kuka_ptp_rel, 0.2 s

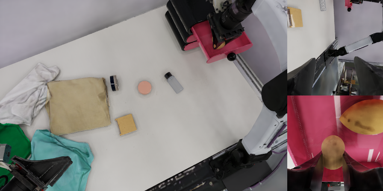R joints -16 116 114 -76 -2 -9, 384 -410 163, 21 -1 -98, -10 -99 -2, 30. L joints 14 61 40 -25 70 -35, 236 193 213, 46 -85 -25, -2 -29 96, 63. Camera 145 7 751, 29 -14 -95, -44 -90 0

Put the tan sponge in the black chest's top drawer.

R: PTP_REL {A1 0.03, A2 -0.54, A3 -2.29, A4 1.39, A5 0.16, A6 0.17}
R: GRIP(24.5)
L: GRIP(63.5)
